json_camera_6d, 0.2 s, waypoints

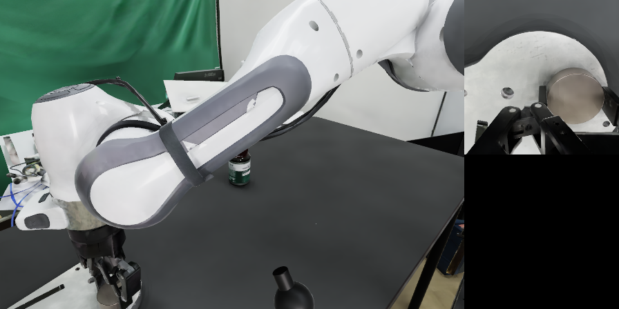R -200 236 499, 0 90 44, 83 25 -51, 54. Camera 463, 0 -90 -44
{"arm": {"position": [-0.200, 0.236, 0.499], "rotation": [0.563, -0.364, 0.742, 0.827, 0.247, -0.505], "gripper": 0.054}}

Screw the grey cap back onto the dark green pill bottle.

{"arm": {"position": [-0.195, 0.216, 0.501], "rotation": [0.562, -0.364, 0.743, 0.827, 0.247, -0.505], "gripper": 0.014}}
